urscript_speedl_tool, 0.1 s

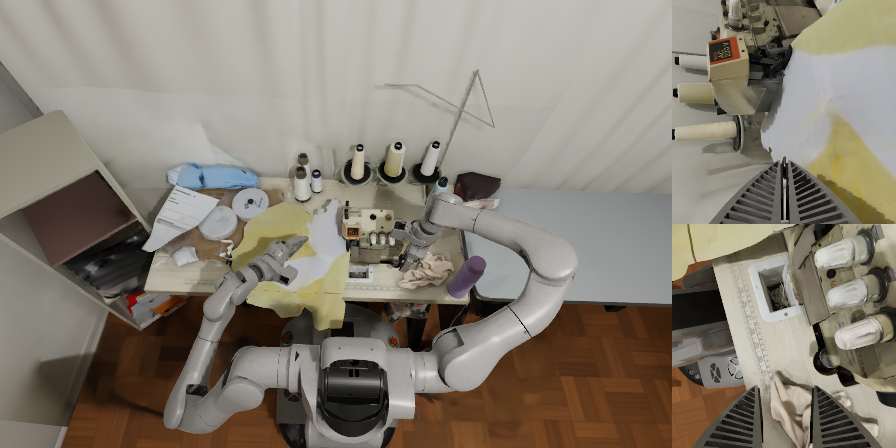R 263 1181 571, -12 99 -1, 30 4 95, 49. L -94 1171 651, 54 43 73, -25 90 -35, 3. Camera 1324, 2 85 52, 100 -2 0

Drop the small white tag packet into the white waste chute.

speedl(in_tool([-0.036, 0.035, -0.007, -0.08, -0.08, 0.42]), a=5) # right
rq_move(149) # right
speedl(in_tool([-0.141, 0.021, 0.013, -0.05, -0.16, -0.11]), a=5) # left
rq_move(255) # left
